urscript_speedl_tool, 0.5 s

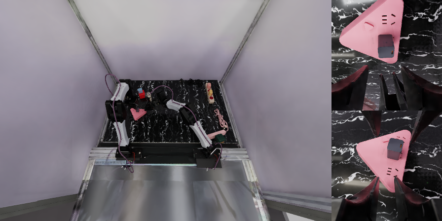R -197 885 541, -95 24 -17, -14 16 98, 25. L -275 856 547, -5 99 -14, 13 15 98, 54. Camera 964, -1 86 50, 100 2 0

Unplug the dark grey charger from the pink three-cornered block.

speedl(in_tool([-0.013, 0.012, 0.045, 0.01, 0.00, 0.00]), a=5) # right
rq_move(184) # right
speedl(in_tool([-0.001, 0.004, 0.046, 0.00, 0.00, 0.00]), a=5) # left
rq_move(99) # left
